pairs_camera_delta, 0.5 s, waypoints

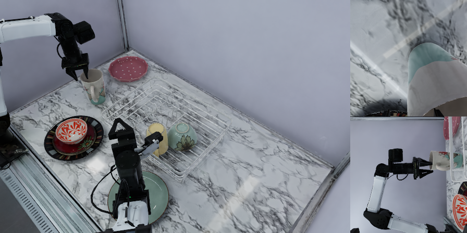R -159 46 807, -30 -71 63, -1 66 75, 93. L -391 -166 1148, 5 67 74, 97 -20 11, 41. Camera 865, 0 -68 -73

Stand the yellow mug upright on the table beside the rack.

L: position x=+20 y=-21 z=-54 rotation rx=+2.0 ry=+10.2 rz=+5.9 grip=+1
